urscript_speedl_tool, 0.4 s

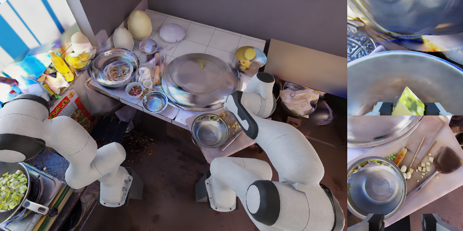R 370 827 474, -1 100 0, 100 1 -8, 38. L -885 876 92, -24 97 4, 1 -3 100, 31. Camera 1142, 2 88 48, 100 -2 0

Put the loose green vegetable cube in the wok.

speedl(in_tool([0.000, 0.000, 0.000, 0.00, 0.00, 0.00]), a=5) # right
rq_move(126) # right
speedl(in_tool([-0.001, -0.001, 0.075, -0.01, 0.01, -0.01]), a=5) # left
rq_move(159) # left
